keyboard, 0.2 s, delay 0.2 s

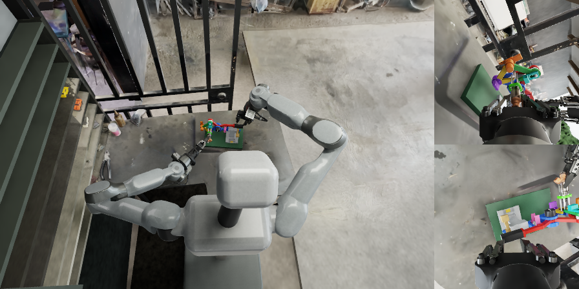R 130 1113 762, -19 97 18, -93 -24 29, 36. L -53 1155 692, 54 19 82, 37 -93 -2, 24. Camera 1283, 0 87 49, 100 0 0

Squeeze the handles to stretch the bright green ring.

R> r3 z2 L> x24
